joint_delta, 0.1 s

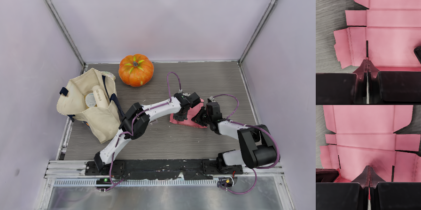R joints 13 79 22 10 -10 40, 277 -188 19, 62 32 -72, -19 -82 -53, 0. L joints -58 136 115 -57 -16 -44, 275 -96 27, 32 -2 -95, -21 -98 -5, 1. Camera -168 12 962, 50 1 -87, -1 -100 -2

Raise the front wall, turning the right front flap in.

R497508495480504493500 L534603681356597519499
